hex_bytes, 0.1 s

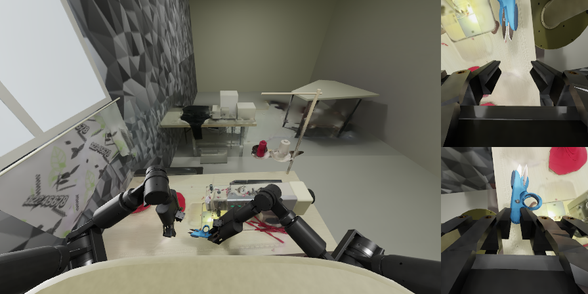R -40 719 290, -53 85 5, 10 1 99, 14. L -198 676 308, -1 100 -1, -19 -1 -98, 50. Base. Camera 844, 0 61 80, 100 0 0

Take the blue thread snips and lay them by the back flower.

8C57DC84C8058157F3FFF7F67FF80D7FE7F17EF55D800800803
